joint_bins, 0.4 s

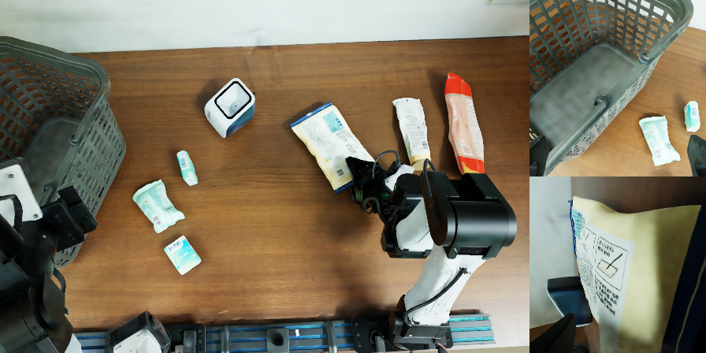R joints -5 117 19 72 -29 77, 368 -194 35, 82 42 -38, -33 -17 -93, 51. L joints 28 49 80 -69 6 4, 199 339 375, 73 29 -62, 37 -93 0, 89. Camera 15 30 919, 36 -2 -93, -5 -100 0

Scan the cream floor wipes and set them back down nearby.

133 130 137 122 132 130 133 128 128 128 128 128 128 237
